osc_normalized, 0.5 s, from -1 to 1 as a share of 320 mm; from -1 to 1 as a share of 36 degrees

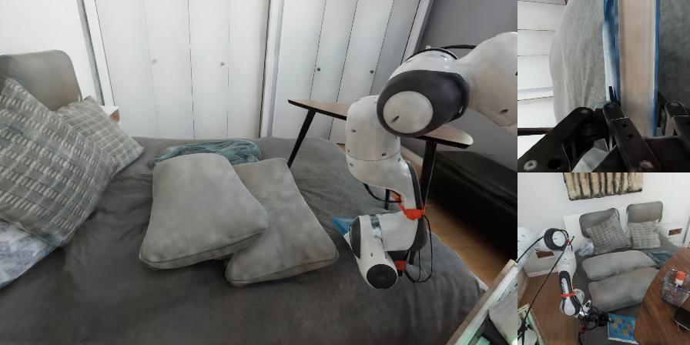R 451 -151 -385, 57 -73 -37, -29 24 -93, 32. Camera 66 637 239, 71 -54 -45, -58 -81 6

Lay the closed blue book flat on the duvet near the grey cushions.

[0.002, -0.003, 0.002, 0.007, -0.005, -0.003, 1.00]
